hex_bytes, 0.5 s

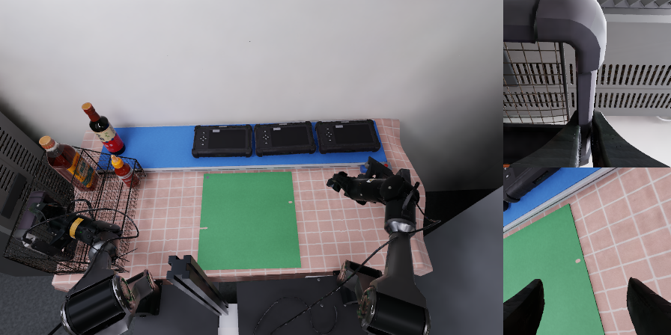R 238 764 388, -34 82 47, 84 49 -24, 59. L -577 706 304, -93 0 38, 1 -100 1, 5. Camera 965, -2 86 51, 100 2 0

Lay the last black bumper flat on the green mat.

800800800800800800653823AA38347FD82D808FFF
